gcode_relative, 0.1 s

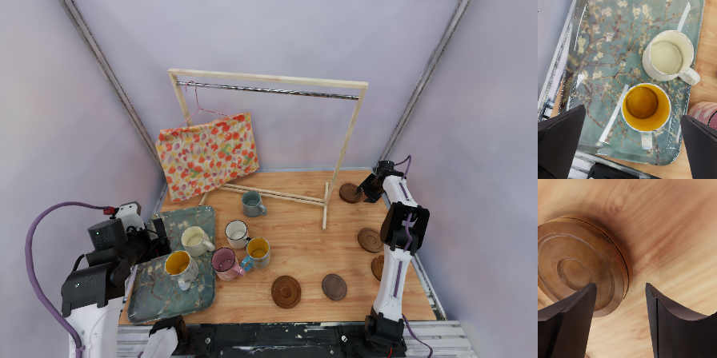R 549 -436 37, 45 -3 -89, -67 -67 -32, 47. L 213 364 281, 72 21 -66, 28 -96 0, 90. Camera -55 1 873, 66 1 -75, -1 -100 -3

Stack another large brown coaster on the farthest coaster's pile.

T1 G91 G1 X3.9 Y-1.2 Z15.2 A-0.3 B-1.7 C0.0 S48.3
